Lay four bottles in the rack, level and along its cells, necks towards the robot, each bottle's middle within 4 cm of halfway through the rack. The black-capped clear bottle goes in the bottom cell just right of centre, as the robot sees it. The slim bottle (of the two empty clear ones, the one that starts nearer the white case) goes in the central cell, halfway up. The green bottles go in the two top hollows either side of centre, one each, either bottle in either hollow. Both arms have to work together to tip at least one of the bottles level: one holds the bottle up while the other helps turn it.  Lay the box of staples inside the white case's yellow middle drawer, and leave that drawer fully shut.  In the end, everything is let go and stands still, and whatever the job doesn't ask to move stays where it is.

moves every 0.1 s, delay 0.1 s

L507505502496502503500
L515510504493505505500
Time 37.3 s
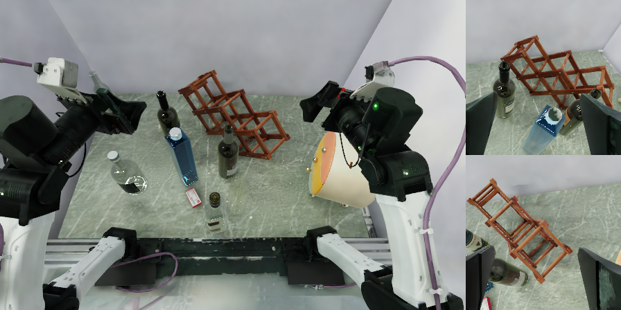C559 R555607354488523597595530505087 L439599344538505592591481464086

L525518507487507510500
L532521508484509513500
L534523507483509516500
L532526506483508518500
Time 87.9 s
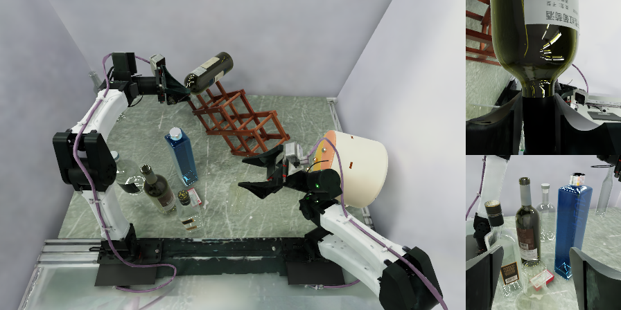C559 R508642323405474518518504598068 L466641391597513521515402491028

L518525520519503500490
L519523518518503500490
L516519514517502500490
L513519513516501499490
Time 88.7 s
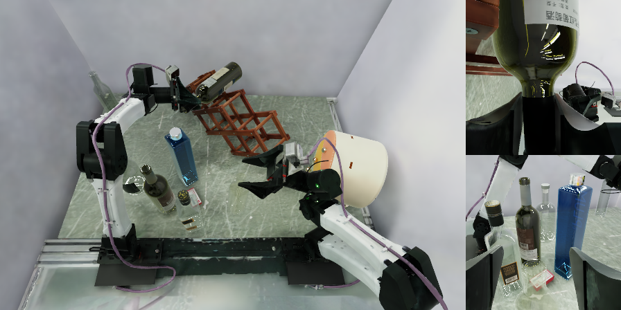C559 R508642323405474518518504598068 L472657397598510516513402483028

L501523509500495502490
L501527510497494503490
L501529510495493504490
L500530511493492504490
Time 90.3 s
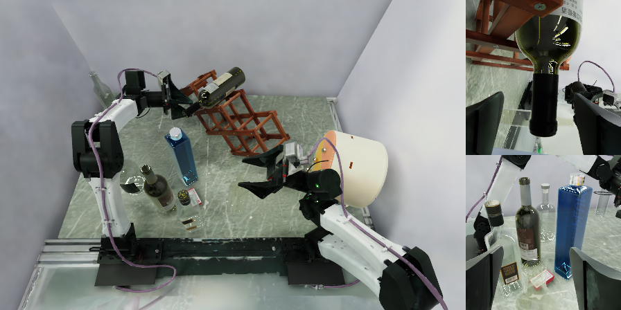C559 R508642323405474518518504598068 L462662398598512518514402486073

L478535501493500503500
L483536500491500503500
L487533499492500503500
L486529500493499503500
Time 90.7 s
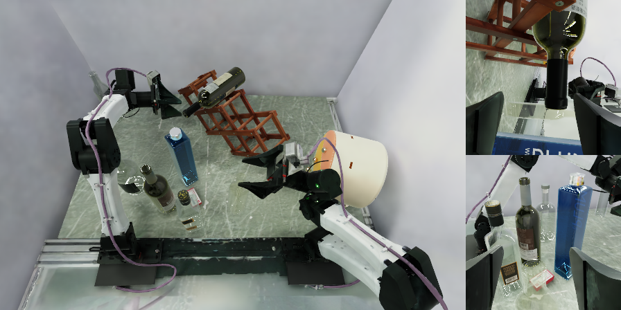C559 R508642323405474518518504598068 L453665399598512518514402486073

L490526499493499503500
L489526501493498503500
L491525502493498503500
L492524503494498503500
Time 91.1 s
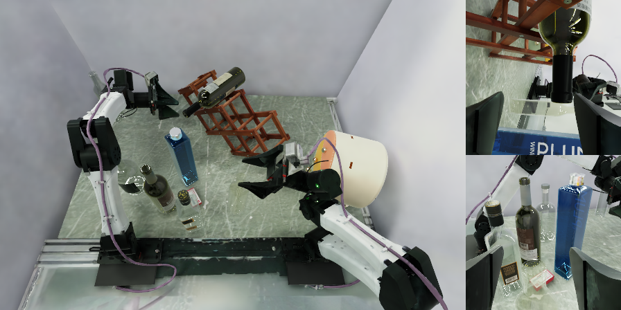C559 R508642323405474518518504598068 L450666399598512517514402485073

L492524504494498503500
L491524505494498503500
L492524504494498503500
L494524502493498503500
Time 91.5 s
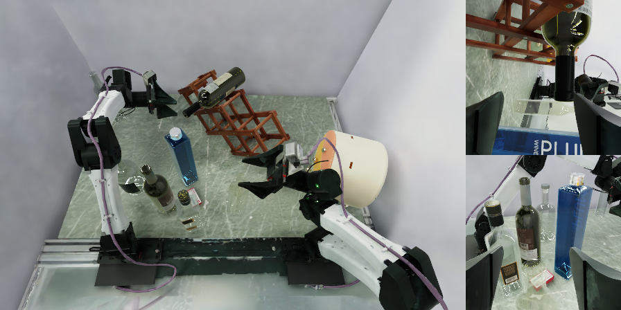C559 R508642323405474518518504598068 L448667401598512517515402483073

L497523499492498502500
L498522499492499502500
L499522500492499502500
L499522500492499503500
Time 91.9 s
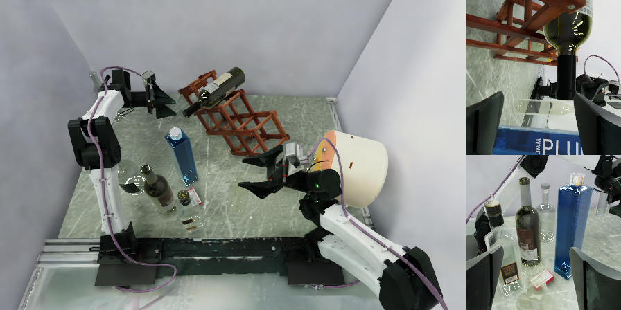C559 R508642323405474518518504598068 L447667401598511517514402484073

L499520499493498503500
L499515500495498503500
L499508500498498503500
L499506500499499502500
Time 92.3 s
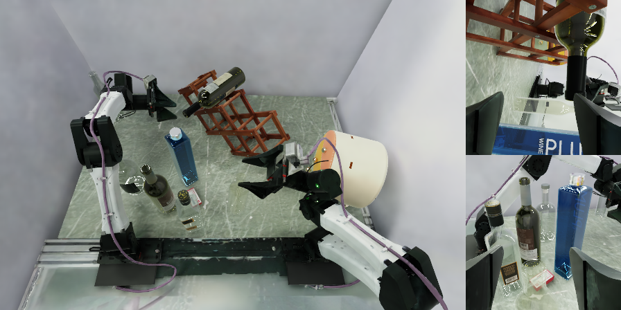C559 R508642323405474518518504598068 L447671401598513517515402489073

L499503500
hold
hold
hold
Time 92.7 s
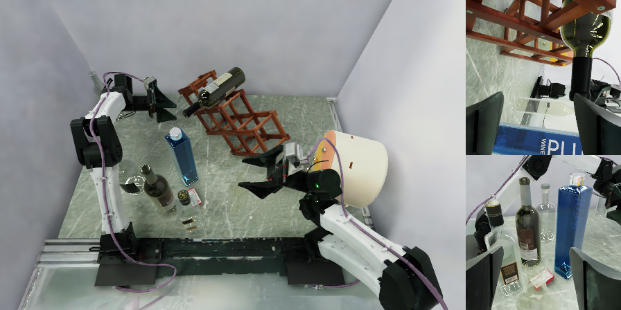C559 R508642323405474518518504598068 L447673401597515518516402490073

hold
R495508499500501500500
R489517499500503500500
R485525500500504500500
R487531504500506500500
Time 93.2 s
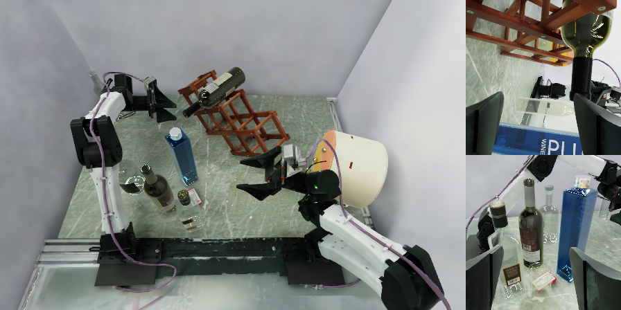C559 R506642320405473516516502599068 L447673401597515518517402490073

R490533509500507500500
R494527509501506501500
R498514506503505502500
R502503503504504503500
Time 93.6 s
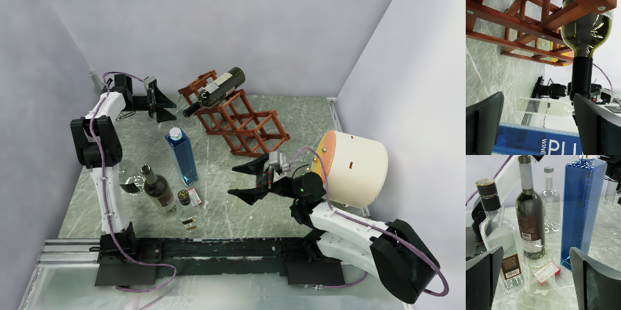C559 R501654322404478519518507598068 L447673401597515518517402490073

R504496500505504504500
R504498500503503503500
R503502500502503502500
R503503500
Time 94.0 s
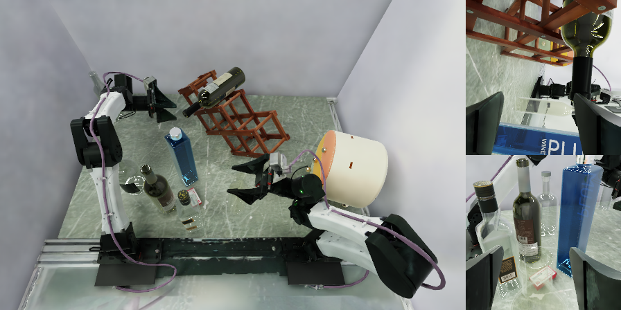C559 R501653322405475519519503598068 L447673401597515518517402490073

R503504500500502500460
R502503501500501500460
R501501501500501500460
R501500500500500500469
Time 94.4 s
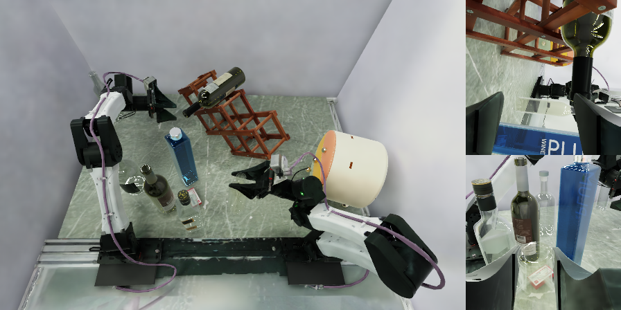C559 R502654322406474521521503598030 L447673401597515518517402490073

R500500500500500500471
R500500500500500500471
R500500500500500500471
R500494500
R500487501502500501490
R501478500503500502490
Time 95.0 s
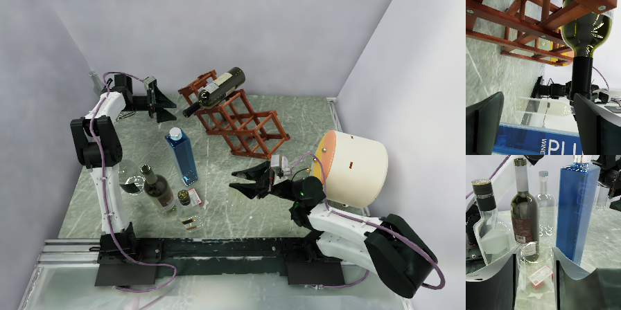C559 R502654322406474521521503598029 L447673401597515518517402490073

R501470500504501504490
R500470501505500504490
R499470502505500505490
R499473503506500505490
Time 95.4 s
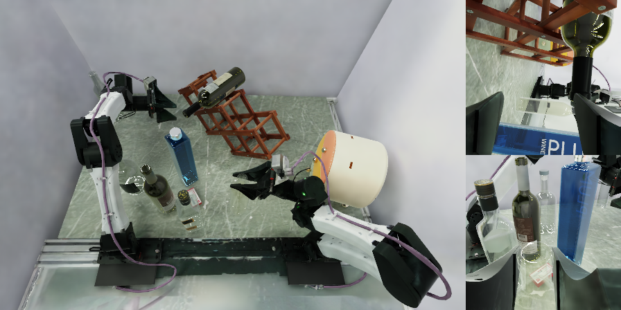C559 R503653322405476521521504598029 L447673401597515518517402490073

R499474503506500505490
R499474503506500505490
R499474502506500505490
R499476501506500505490
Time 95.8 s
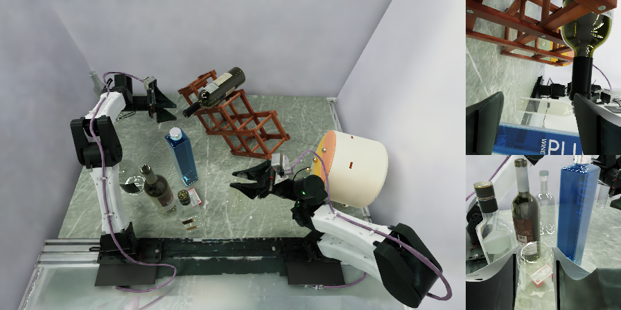C559 R502651322405475521521504598029 L447673401597515518517402490073

R500484500504500504490
R501491499503500502490
R501494499
R501494499
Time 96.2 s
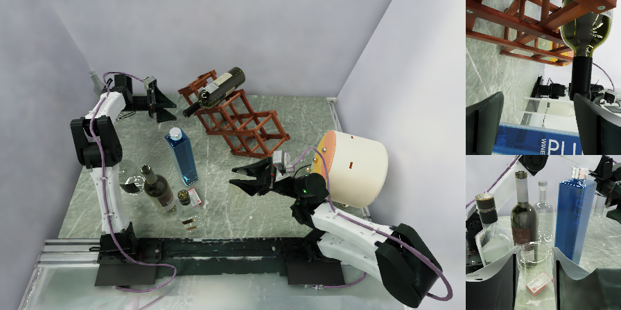C559 R502648323406472521521501598029 L447673401597514518516402490073

R501495499
R501497499
hold
hold
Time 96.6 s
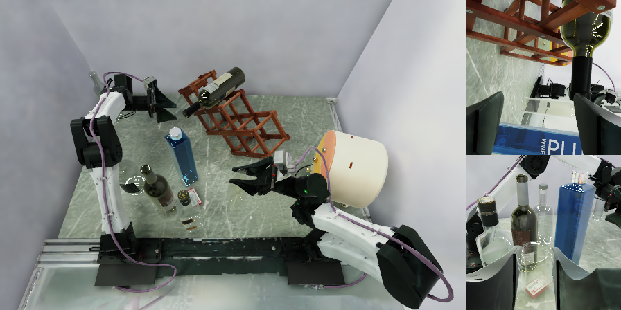C559 R502646322406471520521500598029 L447673401597514518516402490073

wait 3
R497496497504499500490
R495492494508497500490
R494486491516496500490
R492482488522495500490
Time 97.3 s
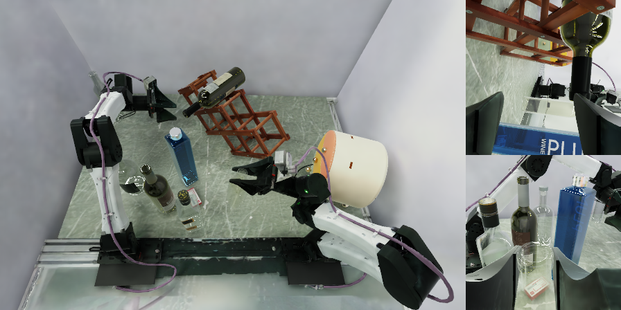C559 R502645322406470518520497598029 L447673401597514518516402490073

R492486487523496500490
R493491488521497499490
R494498490519498499490
R494500492518498498490
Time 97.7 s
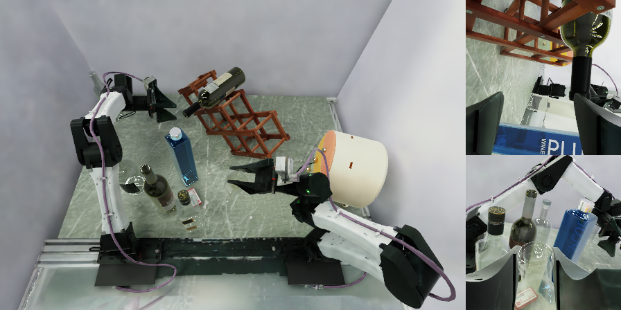C559 R500640318406466508516477596029 L447673401597514518516402490073

R493507489521497498490
R492514485525497497490
R492519483528496497490
R493523481530496497490
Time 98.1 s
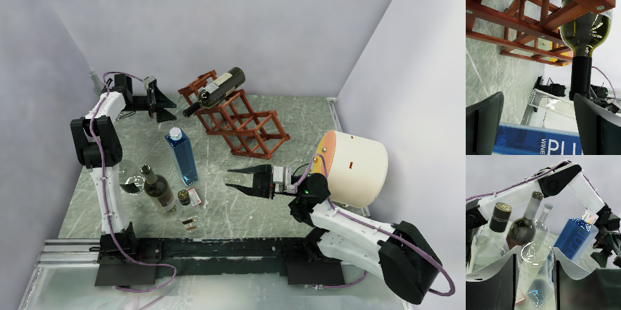C559 R499640315406467499513460591029 L447673401597514518516402490073

R494529482530496496490
R494533482529496496490
R494533481530496496490
R494533482530496497490
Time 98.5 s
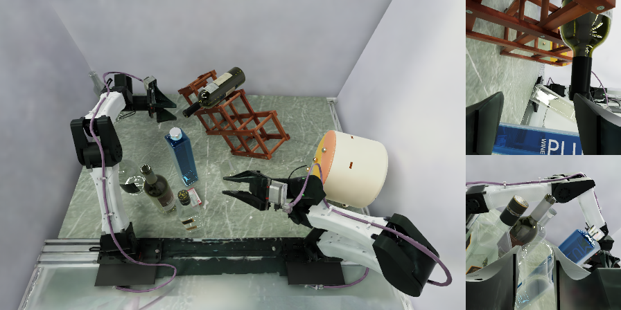C559 R496645310405471486507438578029 L447673401597514518516402490073

R495532482531496498490
R496533483531495499490
R496536483531495499490
R496537483532494499490
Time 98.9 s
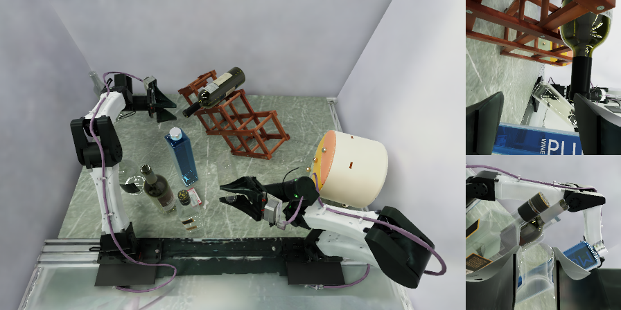C559 R494651306406478475503420560029 L447673401597514518516402490073

R497537483532494500490
R497538484533494501490
R497540488532496501490
R496540489532496502490
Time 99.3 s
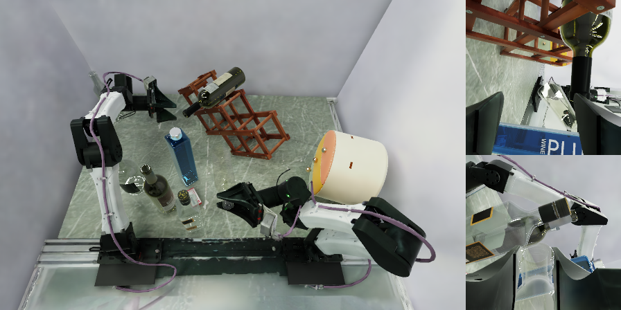C559 R493659303407485465502407536029 L447673401597514518516402490073

R494534497531500503490
R492530505530503504490
R488526515524506503490
R485521521519507502490
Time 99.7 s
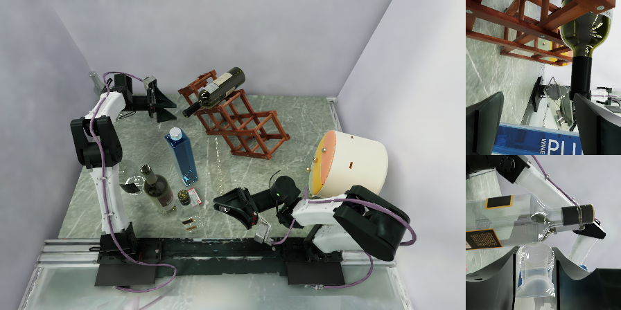C559 R490668304408493462503401512029 L447673401597514518516402490073

R483513524516508502490
R486504520514506503490
R489502516512505503490
R490503513509503502490
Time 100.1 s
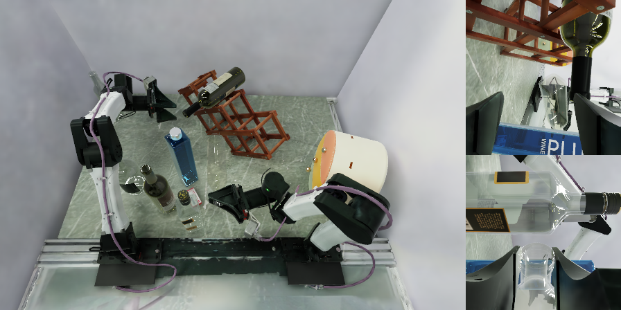C559 R485672310406496467503400502029 L447673401597514518516402490073

R491505512507503501490
R492504510506502501490
R494502508506502501490
R495502508505501501490
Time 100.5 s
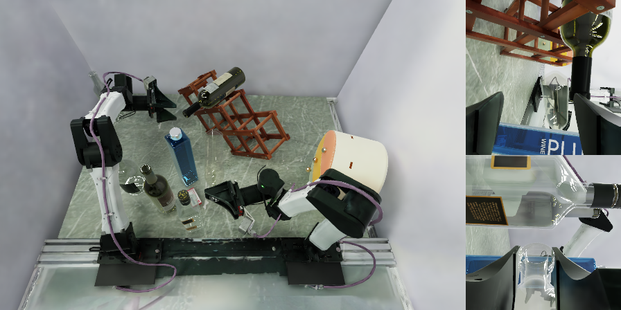C559 R482673314405497469503400500029 L447673401597514518516402490073

R495502508505501501490
R494504508505501500490
R496505504505501500490
R498504502505501500490
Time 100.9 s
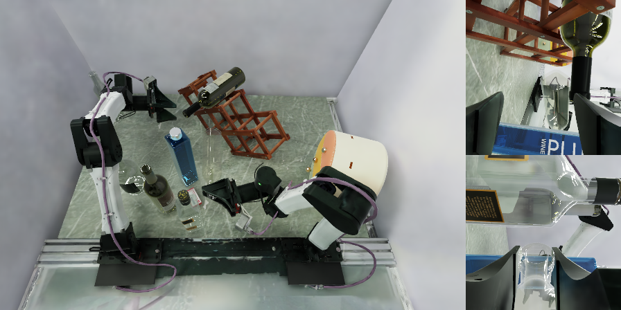C559 R480672316405497470504400499029 L447673401597514518516402490073

R500506501504501500490
R500506501504501500490
R501506500503501500490
R501504500504500500490
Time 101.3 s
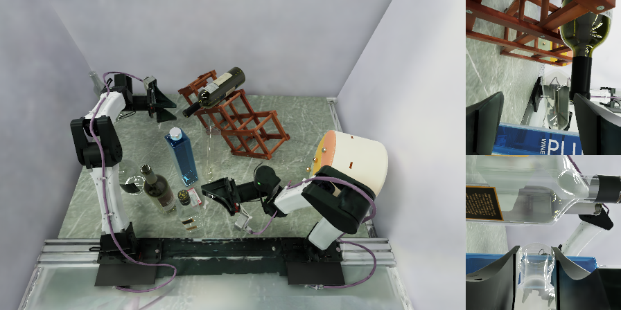C559 R480673317404497471504400498029 L447673401597514518516402490073

R501503500504500500490
R501502499503500500490
R501503498
R501503498
